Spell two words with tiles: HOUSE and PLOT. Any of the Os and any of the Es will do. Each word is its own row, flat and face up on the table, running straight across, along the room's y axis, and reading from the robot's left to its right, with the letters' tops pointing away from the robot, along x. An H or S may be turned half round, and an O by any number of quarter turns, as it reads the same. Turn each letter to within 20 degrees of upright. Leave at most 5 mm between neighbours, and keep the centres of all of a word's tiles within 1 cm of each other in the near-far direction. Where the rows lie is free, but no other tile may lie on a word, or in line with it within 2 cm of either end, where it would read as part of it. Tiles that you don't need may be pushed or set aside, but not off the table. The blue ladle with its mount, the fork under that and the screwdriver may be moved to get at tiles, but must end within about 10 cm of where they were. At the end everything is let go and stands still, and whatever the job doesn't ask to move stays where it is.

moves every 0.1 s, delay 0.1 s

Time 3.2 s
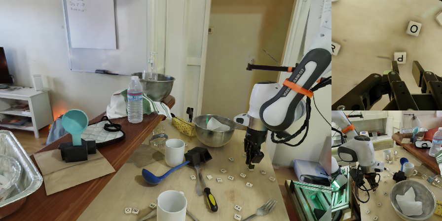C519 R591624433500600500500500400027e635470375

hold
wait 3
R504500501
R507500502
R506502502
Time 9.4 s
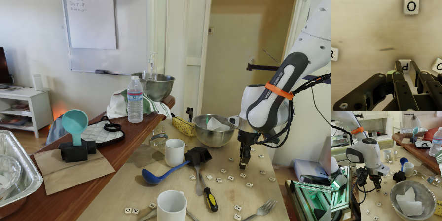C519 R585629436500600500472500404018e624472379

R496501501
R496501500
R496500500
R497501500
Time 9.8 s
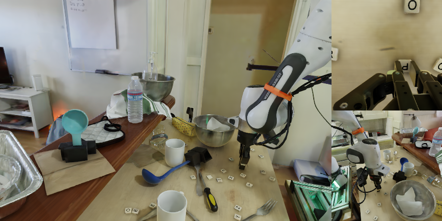C519 R584629436500600500472500404018e623472380

hold
hold
hold
hold
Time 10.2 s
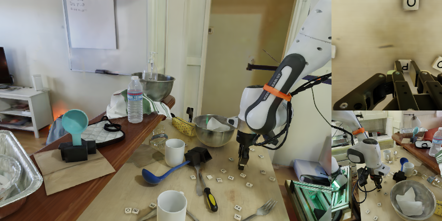C519 R584629436500600500472500404018e623473380

hold
hold
hold
hold
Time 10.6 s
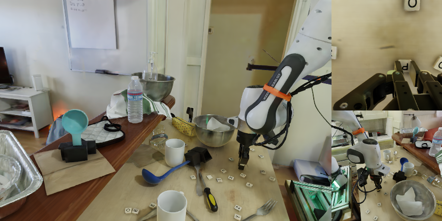C519 R584629436500600500471500404018e623473380

R504498496
R507497493
R511497490
R514498486
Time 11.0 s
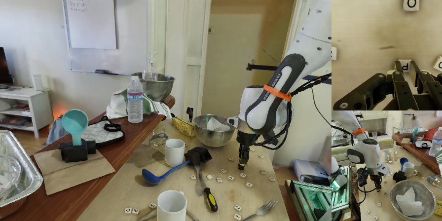C519 R584629436500600501470501404018e623472380

R514498485
R513499485
R511499486
R509499488
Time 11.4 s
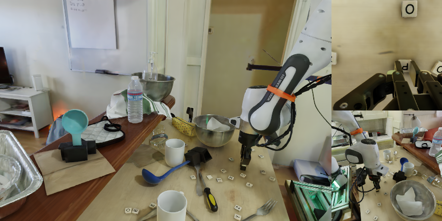C519 R586629435500600501470501405018e624472379

R508499489
R507499489
R507499489
R507499490
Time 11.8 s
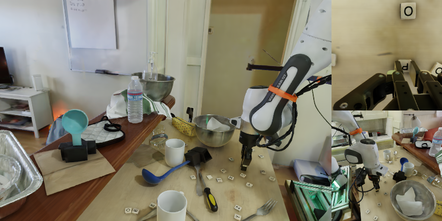C519 R586629434500600501471501404018e626472379

R506499493
R503499496
R501498500
R499498502
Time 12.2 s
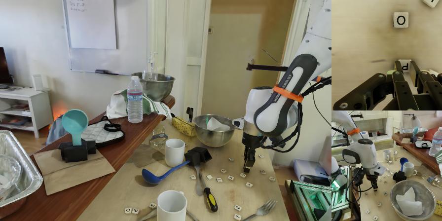C519 R588629432500600500471500404018e627471378

R498498503
R497498504
R497498504
R497498504
R497499504
R498499503
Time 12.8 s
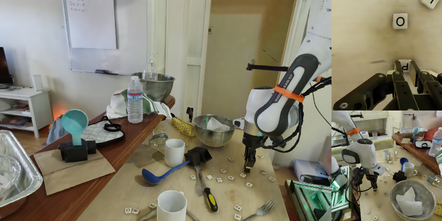C519 R588629432500600500471500404018e628471378

R498500503
hold
hold
hold
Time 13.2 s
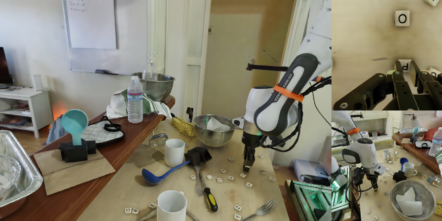C519 R588629433499600501471501404018e628471378

hold
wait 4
R500501499499500499520
R500501500499500499520
R500500500500501500520
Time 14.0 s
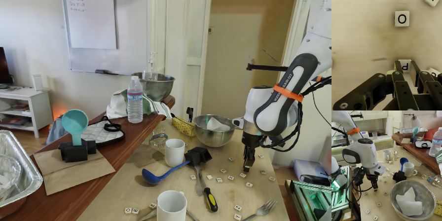C519 R588629432500600500471500404028e628471378

R500500501500501500510
R500494500
R500488500
R495482488500503500500
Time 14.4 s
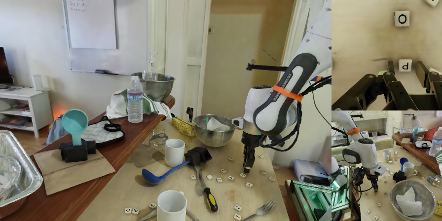C519 R588629433501600500470500404038e628471377

R490476476500505501500
R471478461501510501500
R454482450501513502500
R449493456501513502500
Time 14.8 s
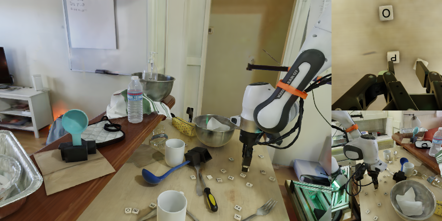C519 R580624426501600499462500408038e631471374

R451502468501512501500
R469511484501508501500
R482518497501505500500
R492518502
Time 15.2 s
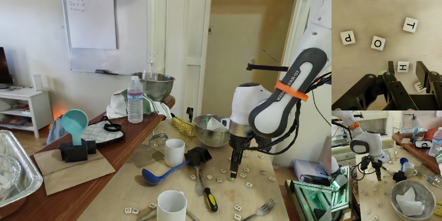C519 R569625417500600499454499411038e627471373

R496516503
R496510502
R496506501
R496503500
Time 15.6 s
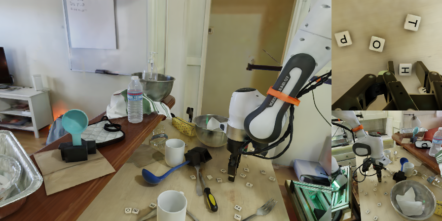C519 R569629418502600499452500412038e622472375

R496502500
R496501500
R496501500
R497501499
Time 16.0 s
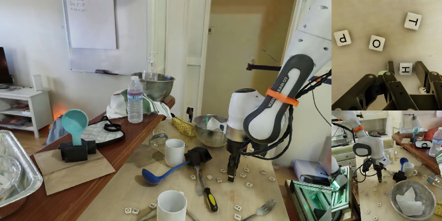C519 R568629418501600500452500412038e621472375

hold
hold
R503500501
R503500501
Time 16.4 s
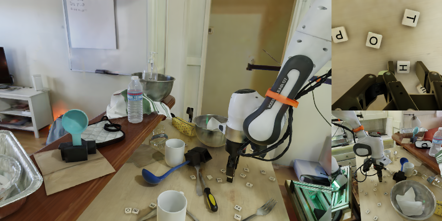C519 R567629418500600500452500412038e620472375

R502499501
R502499500
hold
hold
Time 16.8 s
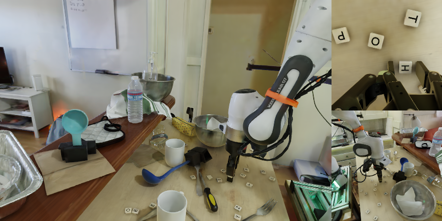C519 R568629419500600500452500412038e620472375

hold
R501500499500499500469
R501500499500500500469
R500499499500500500472
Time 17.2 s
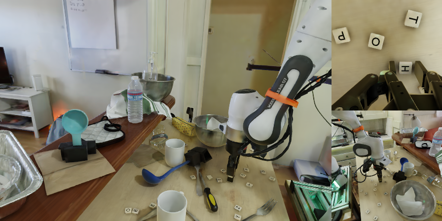C519 R568629418500600500453500412024e620472375

R501500499500500500483
R501492499500500500489
R501485499500500500489
R502471499500511500489
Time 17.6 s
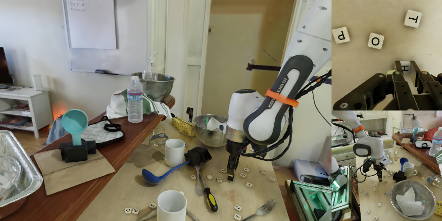C519 R567629418500600500453500412018e622472375

R504459498500522500490
R506461497500538500490
R507468495500549500490
R509480494500555499490
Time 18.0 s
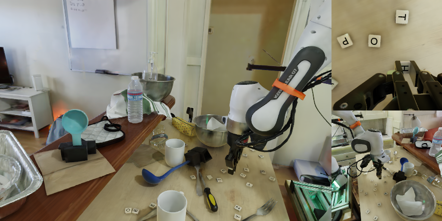C519 R568620419499600500429499430018e630470371

R510489494500558499490
R510499494500559498490
R510505494499560498490
R508515495499556499490
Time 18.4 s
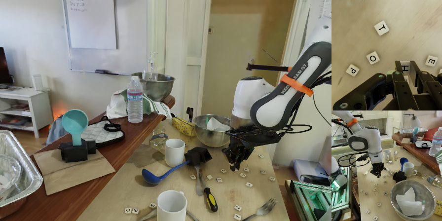C519 R571619418500600500402500480018e633470368

R505523496500552500490
R503526497500538499490
R501528497499526499490
R499523499499516499490
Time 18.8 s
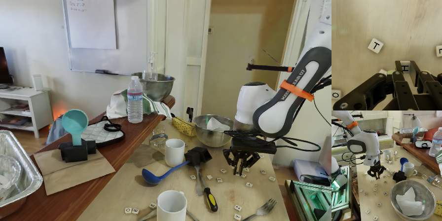C519 R573624417499600501402499521018e630470370

R497517500499510499490
R497511500500506499490
R496507500500505499490
R495505501500504499490
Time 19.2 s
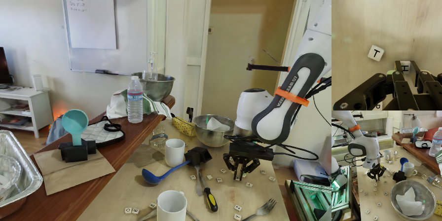C519 R573628416499600500404499526018e626471373

R495503501500504499490
R496503501500503499490
R496503501500503499490
R496503501500503499490
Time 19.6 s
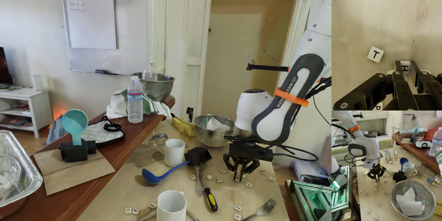C519 R573628416499600500404499527018e625471373

R496502502
R496502502
R497501502
hold
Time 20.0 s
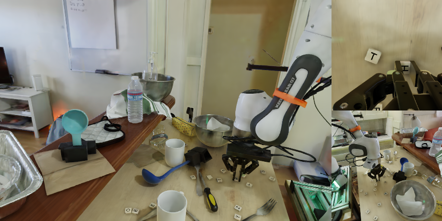C519 R572629417500600500404500530018e624471373

hold
hold
hold
hold
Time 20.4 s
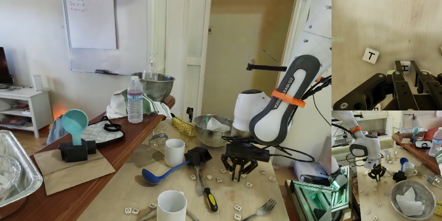C519 R572629417500600500404500529018e623471374

hold
hold
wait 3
R501499499499500500520
R501499499499500500520
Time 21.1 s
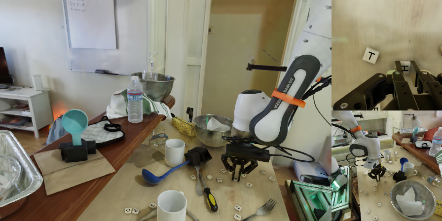C519 R572629417500600500404500529018e623471374

R501499499499500500520
R500499500500500500510
R500491500
R500483500
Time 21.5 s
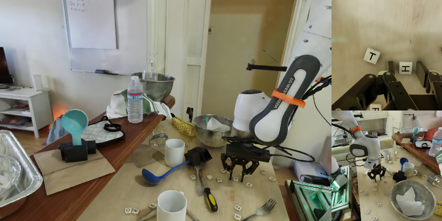C519 R572629417501600500404501529038e624471373

R510478507500513501500
R519475514500525501500
R528483520501534501500
R534493521501538501500
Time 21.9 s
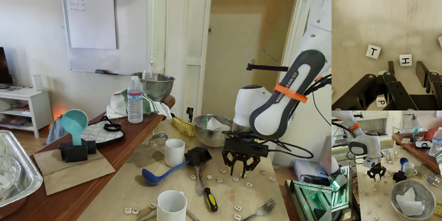C519 R575624420501600499412501547038e628470371

R528507513501529501500
R519517506501518500500
R509517501501509501500
R504516500501504501500
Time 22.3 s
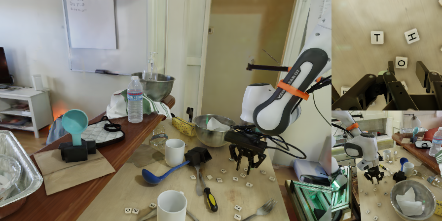C519 R581626423501600499425501566038e630470371

R502513501
R501510501
R501507502
R500505502
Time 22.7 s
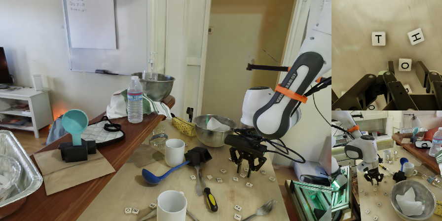C519 R582628423501600499425502566038e628471373

R500504502
R500504502
R500504502
R501504501
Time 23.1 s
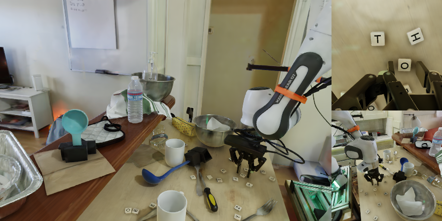C519 R582628423500600499426501567038e627471374

R501503500
R501502499
hold
hold
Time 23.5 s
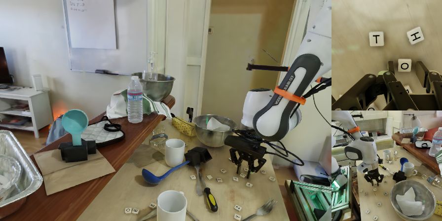C519 R582629423500600500427500568038e626471375

hold
hold
R500499500500499500469
R500499500500499500469
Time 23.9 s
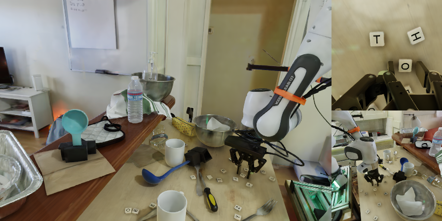C519 R582629423500600500426500568034e626471375

R500499500500500500472
R500499499500500500483
R500491499500500500489
R500483499500499500489
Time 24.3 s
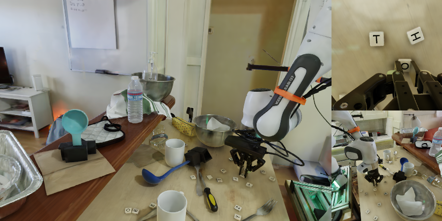C519 R582629423500600500426500568017e627471374

R493478500500487500489
R486474501500475499490
R480482503500466499490
R477490505500462499490
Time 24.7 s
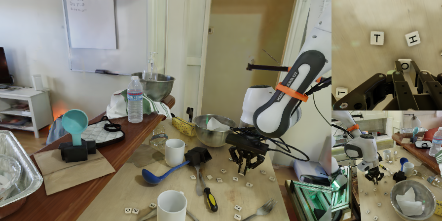C519 R578625423499600500415499553018e629470372

R483504505500472498490
R490515505500482498490
R495518505500491497490
R497517505500495498490
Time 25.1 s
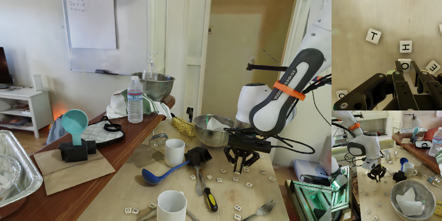C519 R575626423499600500405499531018e628471373

R496512504
R495508503
R494504502
R494502501
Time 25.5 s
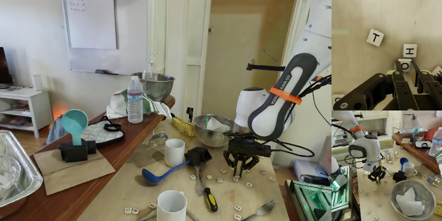C519 R575629422500600500404500529018e624471375

R494501502
R495501502
R495501503
R495501503
R495501503
R495501503
R496501503
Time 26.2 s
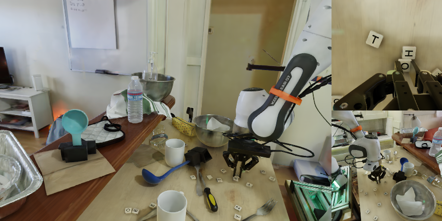C519 R574629422500600500404500528018e624471375

R497502502
R498502501
hold
hold
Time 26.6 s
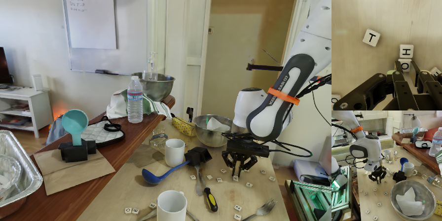C519 R574629423500600500404500528018e623472376

hold
hold
hold
hold
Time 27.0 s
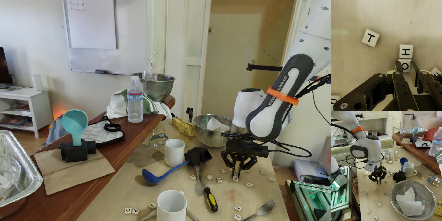C519 R574629423500600500404500529018e623472376

hold
hold
hold
R501499500500500500514
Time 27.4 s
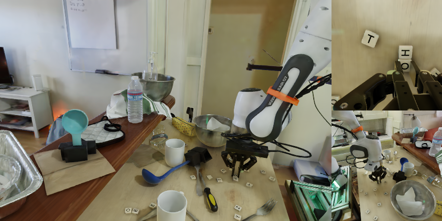C519 R573629423500600500404500529018e623472376

R501499500500500500510
R501499500500500500510
hold
R501491500
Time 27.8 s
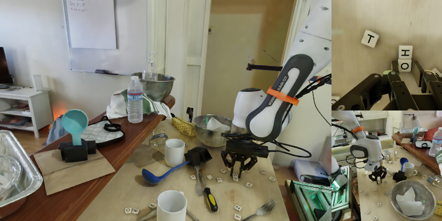C519 R573629423500600500404500529027e624472375

R501483500
R494464502499500500500
R489446504497499500500
R477436510495497501500
R467433515494496502500
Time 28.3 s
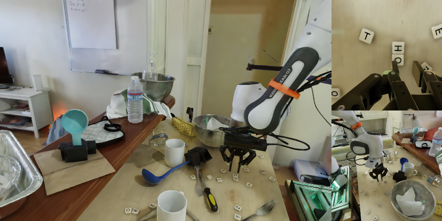C519 R570619424500600498404500529027e628470372

R459445519491495503500
R454459522489493503500
R454477527488492502500
R454492532487492501500
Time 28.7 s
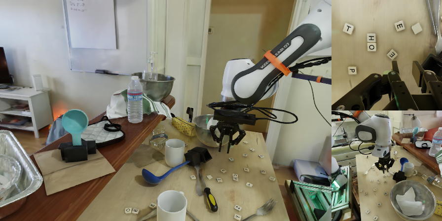C519 R557603430495600492404498526027e630470370

R455503537487492500500
R455509540487492500500
R457510543487492500500
R458509545488492500500
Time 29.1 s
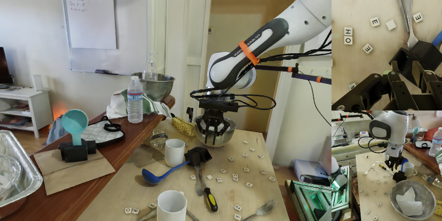C519 R544602439494598481402499522027e619474379

R461508547488492500500
R463507549488492501500
R466512549488492501500
R468518550489493501500
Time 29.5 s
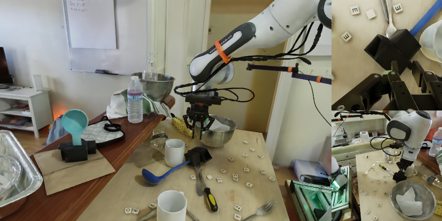C519 R534602451495596471401500517027e606482390

R470532544489493501500
R471544537489493501500
R477553520491494501500
R482558506493495501500
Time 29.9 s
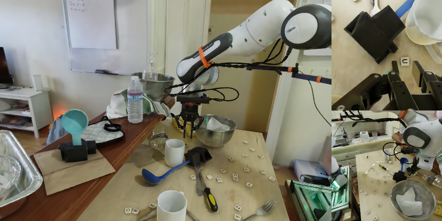C519 R527612461496593463401501513027e595493401

R490548497495496501500
R494535495497496502500
R497518499499497502500
R498507503500498503500
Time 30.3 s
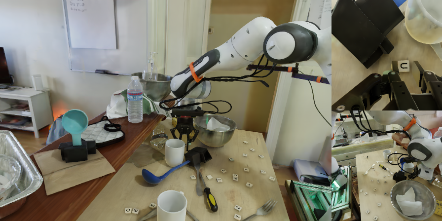C519 R525625459498591459401503511027e590500406

R498502504500498503500
R499501504500498503500
R499501504500498503500
R499501504500498502500
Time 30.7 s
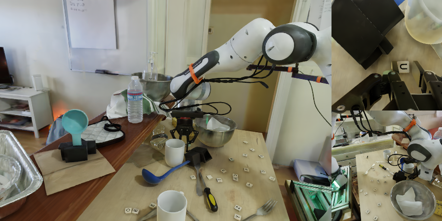C519 R524625459497591460401502510027e590501406

R500501503
R501501503
R501502503
R501502502
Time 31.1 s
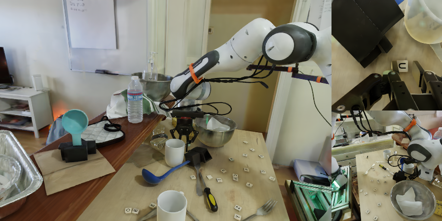C519 R524625459496591460400500509027e590501406

R500502502
R500501501
hold
hold
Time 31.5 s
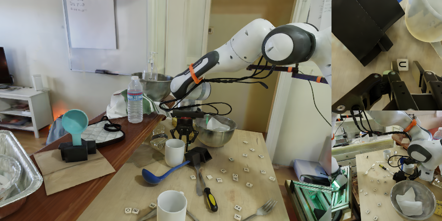C519 R524625460496591460400500509027e590501406

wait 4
R500502497
R501505495
R501507495
R501508495
R501507496
